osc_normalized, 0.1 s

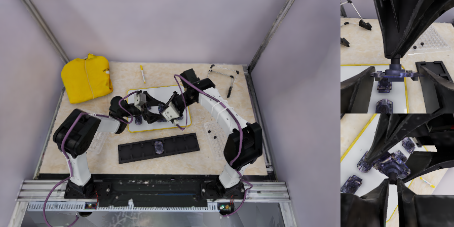R 336 -45 190, -9 72 -68, 53 61 58, 13. L 337 -26 165, 10 -99 10, -100 -10 2, 64. Camera -82 -48 931, 46 -2 -89, 0 -100 2

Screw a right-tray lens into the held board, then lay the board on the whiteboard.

[0.000, 0.000, 0.000, 0.000, 0.000, 0.000, 1.00, 0.010, 0.003, -0.001, 0.000, 0.000, 0.000, 0.46]
